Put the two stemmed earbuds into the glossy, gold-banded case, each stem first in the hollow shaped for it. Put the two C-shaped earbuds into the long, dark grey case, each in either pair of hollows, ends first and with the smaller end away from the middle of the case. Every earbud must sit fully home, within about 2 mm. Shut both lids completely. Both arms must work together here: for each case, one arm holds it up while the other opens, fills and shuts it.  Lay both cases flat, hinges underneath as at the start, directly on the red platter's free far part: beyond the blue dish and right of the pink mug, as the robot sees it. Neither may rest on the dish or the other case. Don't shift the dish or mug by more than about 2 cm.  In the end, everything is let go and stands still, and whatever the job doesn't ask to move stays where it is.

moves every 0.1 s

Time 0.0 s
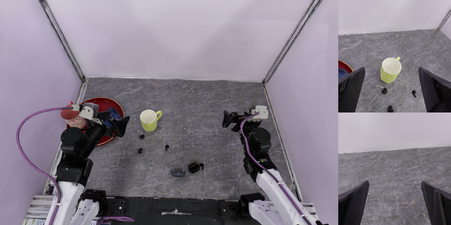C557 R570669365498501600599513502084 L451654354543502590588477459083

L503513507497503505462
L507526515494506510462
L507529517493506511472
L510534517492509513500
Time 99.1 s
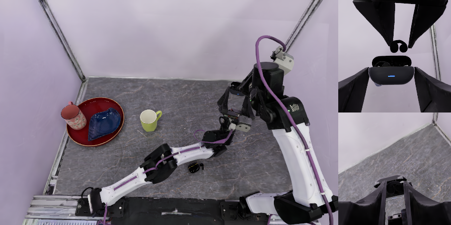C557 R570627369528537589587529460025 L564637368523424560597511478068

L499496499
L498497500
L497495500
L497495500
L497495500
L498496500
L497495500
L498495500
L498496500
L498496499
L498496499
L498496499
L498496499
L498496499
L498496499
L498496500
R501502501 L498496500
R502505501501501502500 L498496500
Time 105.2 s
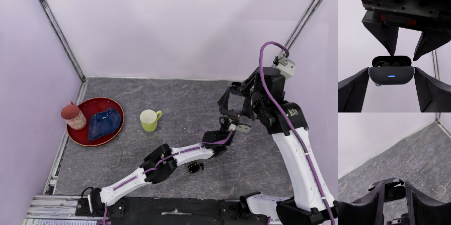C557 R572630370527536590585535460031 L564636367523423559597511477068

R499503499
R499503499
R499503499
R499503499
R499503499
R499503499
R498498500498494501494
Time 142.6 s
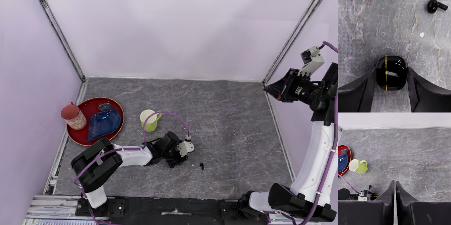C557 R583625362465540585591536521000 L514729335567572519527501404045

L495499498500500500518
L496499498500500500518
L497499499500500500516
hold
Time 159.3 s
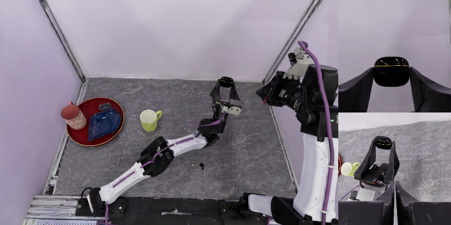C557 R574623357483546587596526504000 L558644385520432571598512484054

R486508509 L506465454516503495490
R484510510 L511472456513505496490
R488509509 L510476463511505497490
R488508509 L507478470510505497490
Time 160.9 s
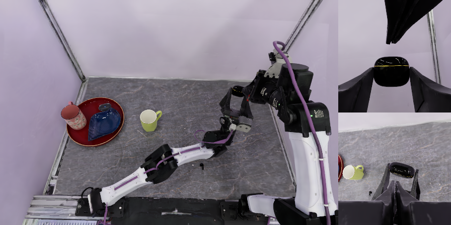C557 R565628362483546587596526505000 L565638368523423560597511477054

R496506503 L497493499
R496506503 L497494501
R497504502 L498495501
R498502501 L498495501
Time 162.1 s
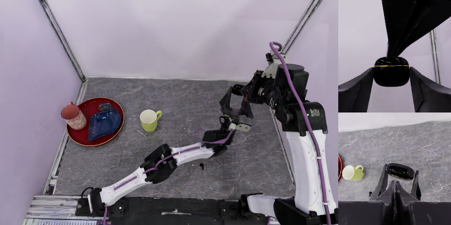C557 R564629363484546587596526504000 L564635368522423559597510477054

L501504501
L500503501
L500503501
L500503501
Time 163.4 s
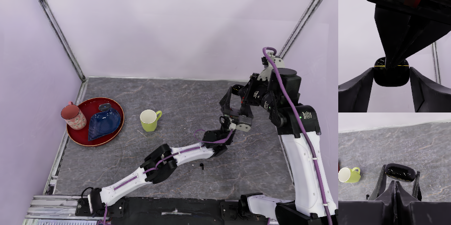C557 R564633364486545588597524503000 L564636368523423560597511477054

R504500516
R505498516
R506495514
R507491514
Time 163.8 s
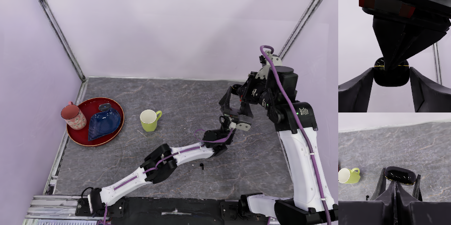C557 R563634367486546588597524503000 L564637369522424561597511478054

R508490514 L500498497
R509491515 L501498497
R508493514 L501498497
R507496512 L501498497
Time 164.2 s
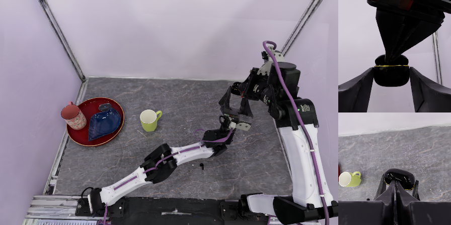C557 R564632370486544589597525503000 L564637369522424561597511478054

R506498509 L501498497
R505498506 L501499497
R505496504
R505495504
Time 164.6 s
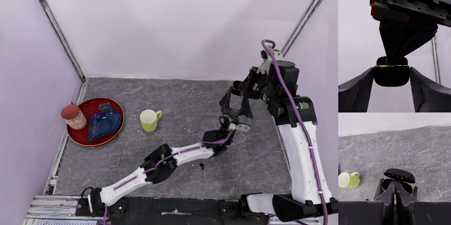C557 R565632371487545588597524502000 L564636368522423559597510477054

R505496503 L501502502
R502498502 L501502502
L501502502
L501502502
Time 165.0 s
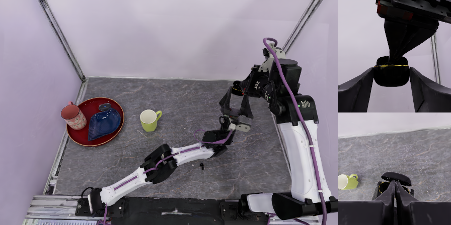C557 R566631372488544589597523502000 L564636368522423559597510477054

L501502502
L501502502
L501502502
L501502501
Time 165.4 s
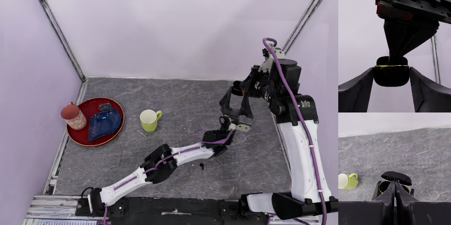C557 R566631372488545589597523502000 L564636368522423559597510477054

L501502501
hold
hold
hold
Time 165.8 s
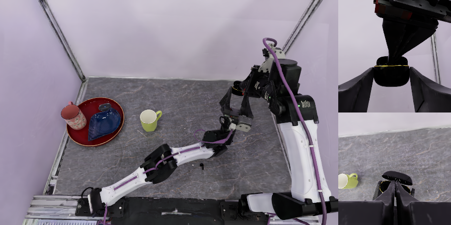C557 R566631372488545589597523502000 L564636368522423560597511477054

hold
R498497490
R495494481
R500487472 L494501508500498500490
R507479465 L488502516500496500490
R515473458503504505535 L481502526500494500490
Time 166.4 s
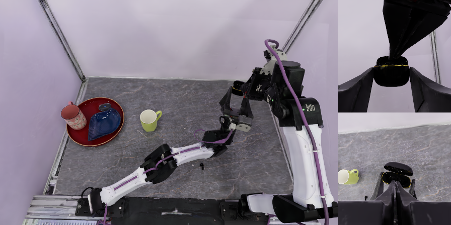C557 R566629366487545588597523503003 L564636369522423560597511478054

R517474454503507509535 L473501535500492500490
R519481455502509511527 L470502540499491500490
R508492464498507513500 L467502541499490500490
R498502475493505515500 L468501538500490500490
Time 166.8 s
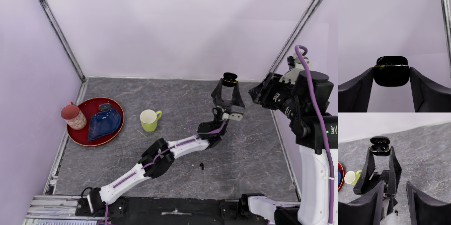C557 R571622355491540591596529497034 L557636379518423561598511485054

R492510484490504516500 L469501535500491500490
R485520496486502515500 L467501535500491500490
R479526505484500514500 L466503537499491501490
R475528511483498512500 L466504535499491501490
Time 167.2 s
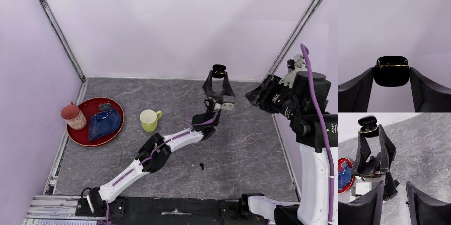C557 R568626353486549586590542491034 L547635391511423562599510494054

R470531514483496510500 L465504535499491501490
R467531513483495509500 L465504533499491501490
R466530512484495508500 L465504532499491501490
R466529511484496506500 L464504531499491501490
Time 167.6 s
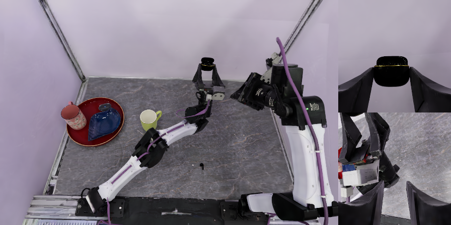C557 R560635359479560577588546488034 L538635399507423563599510502054

R465530511484496505500 L462503531499491501490
R465531509484496504500 L461503531499491500490
R466533507484496503500 L460503530499491500490
R466533505484496503500 L460503529499491500490
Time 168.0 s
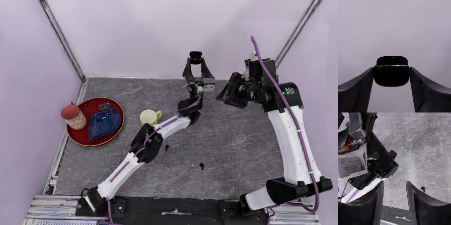C557 R548646364472572564587547486034 L526636410500423563599510512054

R466532504484496502500 L460503527499491500490
R465532502485496502500 L459503526499491500490
R465534500485496501500 L458503526499491500490
R466535498485496500500 L457503525499490500490
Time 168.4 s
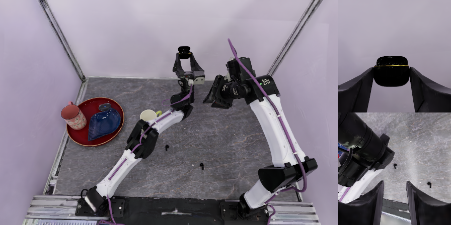C557 R539655367468579553588546484034 L516636417496423563598510519054

R466535496485496500500 L456503524499490500490
R467535495485496499500 L456502523499490500490
R467535493485496499500 L456502522499491500490
R467534490485496498500 L455502521499490500490
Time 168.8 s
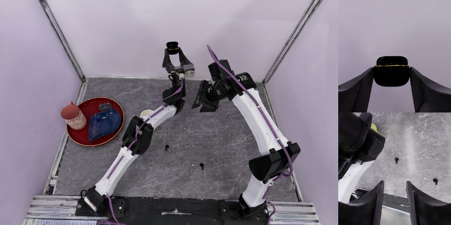C557 R529666368466585540589543483034 L504636424490423563596510527054

R468535488485497497500 L454502520499490500490
R469536486485497497500 L454502519499490500490
R470536484485497496500 L453502518499490500490
R471537483485497496500 L452502517499490500490
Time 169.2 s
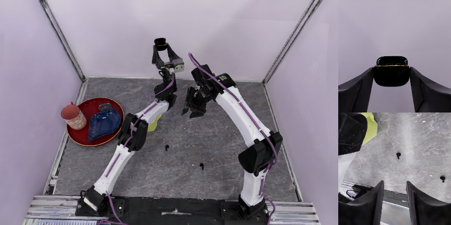C557 R517678366467591525591538483034 L490636431484423562592510537054

R472536482486497496500 L452502516499490500490
R473537479486497495500 L452502515499490500490
R475537477486497494500 L451502514499490500490
R475537477486497494500 L452502513499491500490
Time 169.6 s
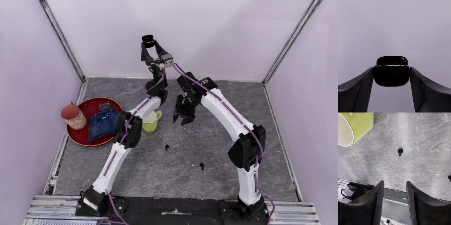C557 R510688364470594515593533484034 L478636436479423560589510544054

R478538476486498494500 L452502511499491500490
R480539475487498494500 L453502510499491500490
R483538475487498493500 L455502509499491500490
R485540477489498494500 L459501507499492500490
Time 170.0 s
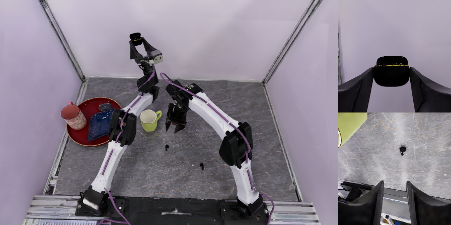C557 R501701358474597502595526485034 L463636440474423558585510552054

R487545478489499494500 L462501505499493500490
R493533483492500496500 L474501503499495500490
R498533486494501496500 L484501501499496500490
R501533488495501497500 L492500500
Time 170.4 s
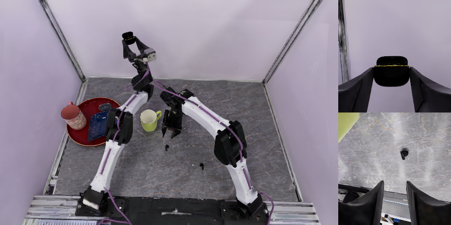C557 R498710356476597498596523485034 L456636441471423557582511556054

R501535489495501497500 L496500499
R502528489496501497500 L496500499
R501524490496501497500 L496500499
R502523490496501497500 L496500499
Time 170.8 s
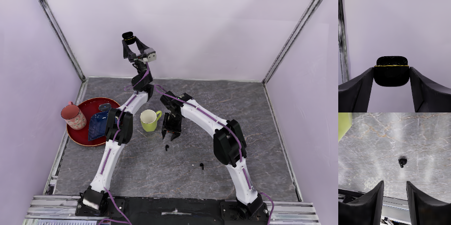C557 R498715356476597497596523485034 L456636441471423557582511556054

R502523489496501497500 L496500499
R504524487495500497500 L496500499
R504524487495500496500 L496499499
R504522487495500496500 L497496498
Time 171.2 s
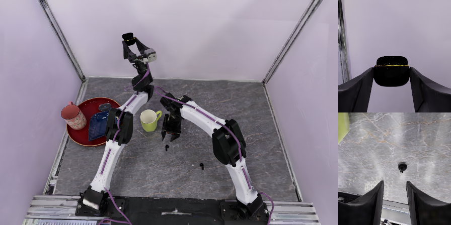C557 R498719357476597498596524485034 L456638442471424558582512556054

R504521487495500496500 L497495497
R505521486495500496500 L497495498
R505518486495500496500 L498495498
R505516486495500496500 L498494498
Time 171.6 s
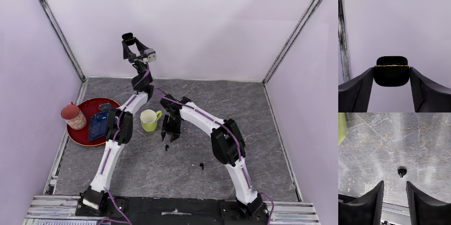C557 R497721357475597498596524485034 L455638442471424558582512557054

R505513486495500496500 L499495497
R506513485495500496500 L499495497
R506513485495500496500 L500495497
R506512485495500496500 L500495498
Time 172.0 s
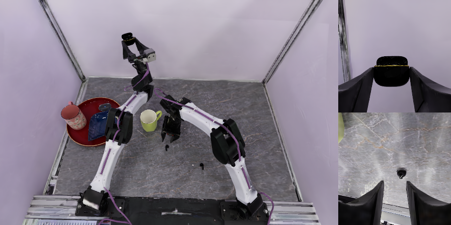C557 R498723356476597497596523485034 L455638442471424558581511557054

R505509487495500496500 L500496498
R503504492497501498500 L500497499
R503503495498501498500 L500497499
R504502496
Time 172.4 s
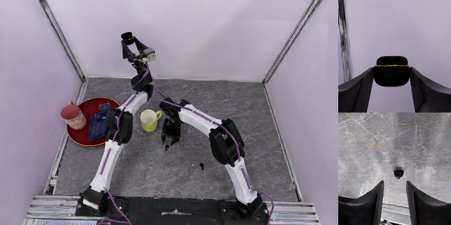C557 R498725354478597495596521484034 L455637441470423557582511557054

R503500498
R502499499
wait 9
R500498501
hold
hold
hold
R500499501499499493500
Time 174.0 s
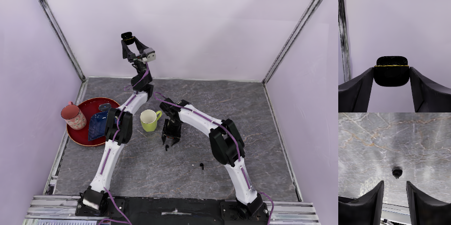C557 R499725353479598494597520483034 L455636441470423557582511557054

R500499502498498485500
R500504503499499486500
R501512501499499489500
R509516494498500492500
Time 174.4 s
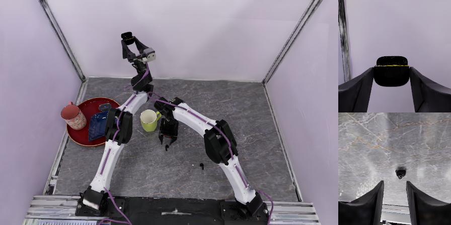C557 R497725353487599493598512486034 L455636441470423557582511557054

R508515498499501494500
R505516500499501496500
R503516501500501497500
R502518502
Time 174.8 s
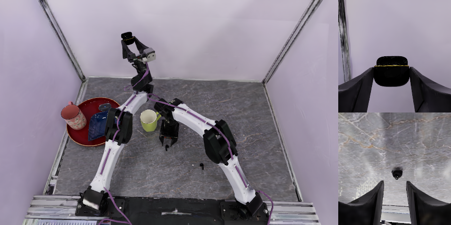C557 R498726352490599491599509485034 L455636441470423557582511557054

R502520502
R501517503
R500514504
R500512504
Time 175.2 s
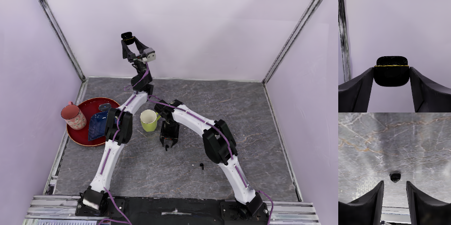C557 R498728352490599491599508485034 L455636441470423557582511557054

R501511504
R501511504500500498494
R501511503500500498494
R501510503500500498488
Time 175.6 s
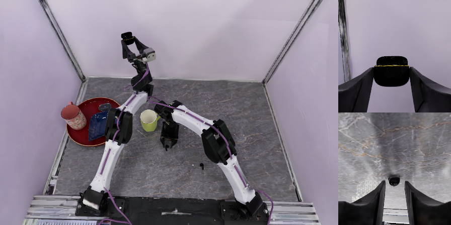C557 R499731352492599490599506485028 L455636441470423557582511557054

R499504504501500500488
R498499504502500501488
R497497506502500501488
R497497506502500501490
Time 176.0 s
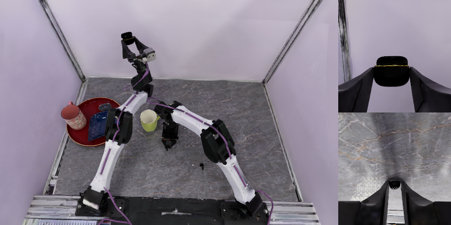C557 R499731352493599489599505485018 L455636441470423557581511557054

R497497505502500501490
R496497505502500502494
R496497505502500502494
R497497505502500501494
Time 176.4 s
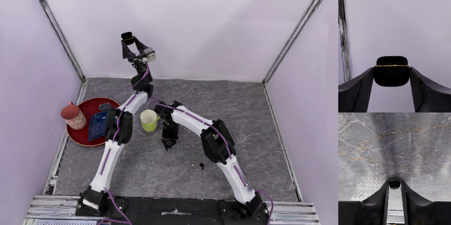C557 R499731352493599489599505485018 L455636441470423557581511557054

R497497505502500501504
R497497505
R497497504
R498498503
R499498501
